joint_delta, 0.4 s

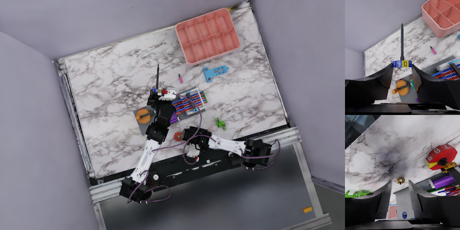R joints 59 94 50 -37 1 -92, 183 -69 20, 8 12 -99, 47 87 14, 47. L joints -40 93 73 -5 -28 9, 415 69 225, 91 -15 -39, -30 -88 -36, 49. Camera 228 49 1462, 5 -1 -100, -29 -96 0

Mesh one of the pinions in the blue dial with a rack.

R502500502499499503453 L500500500500500500459
